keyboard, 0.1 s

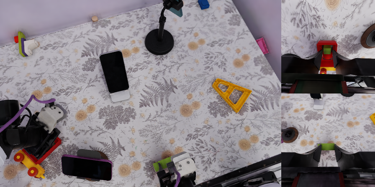R 81 700 35, -32 44 84, 94 1 35, 50. L -305 739 101, 23 94 25, 76 -1 -65, 36. Camera 772, 0 94 34, 100 0 0

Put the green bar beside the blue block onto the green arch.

R> x13
